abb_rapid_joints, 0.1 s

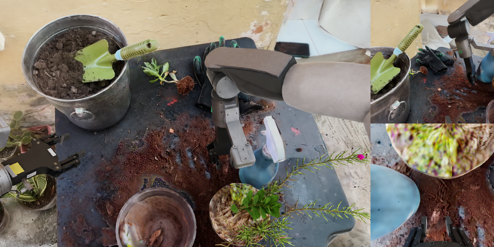R joints 82 16 -127 -54 13 -56 63, 384 -132 24, -41 4 -91, 9 100 0, 32. L joints -15 67 28 -96 -46 11 -48, 454 206 204, 41 -78 -48, -89 -46 0, 48. Camera 123 54 860, 43 -13 -89, -28 -96 0
T_ROB_R: MoveAbsJ [81.9,16.5,-126.6,-53.5,13.0,-55.6,63.3], vmax, fine, tool0;
T_ROB_R: g_MoveTo 31.6;
T_ROB_L: MoveAbsJ [-15.4,66.9,27.9,-96.4,-46.4,11.3,-47.6], vmax, fine, tool0;
T_ROB_L: g_MoveTo 48.0;

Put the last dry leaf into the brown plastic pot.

T_ROB_R: MoveAbsJ [81.8,15.6,-128.2,-52.8,12.9,-56.0,61.6], vmax, fine, tool0;
T_ROB_L: g_MoveTo 48.2;
